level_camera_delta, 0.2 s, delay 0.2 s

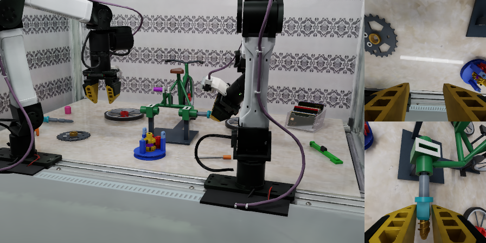R 99 304 1187, -56 70 44, 22 -39 89, 16. L -232 261 1186, 2 100 0, 98 -2 -21, 40. Camera 398, 0 27 96, 100 -1 0

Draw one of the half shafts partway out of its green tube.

R500500500500500500484 L453521534499410499501
